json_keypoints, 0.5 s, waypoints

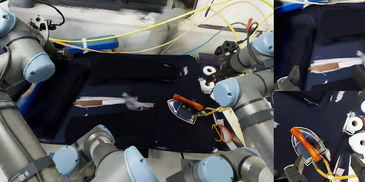R 377 -326 340, 33 7 -94, 43 -90 8, 77. L 374 368 424, 48 1 -87, -1 -100 -1, 87. Camera -98 10 922, 55 3 -84, 6 -100 1
{"right": {"points": [338.3, -334.1, 453.4, 356.6, -282.1, 336.3, 398.2, -369.7, 344.3]}, "left": {"points": [316.2, 367.2, 529.2, 373.7, 314.2, 423.5, 375.2, 421.5, 425.0]}}

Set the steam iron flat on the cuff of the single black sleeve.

{"right": {"points": [365.5, -281.9, 346.3, 344.8, -248.4, 224.8, 412.9, -303.2, 229.6]}}
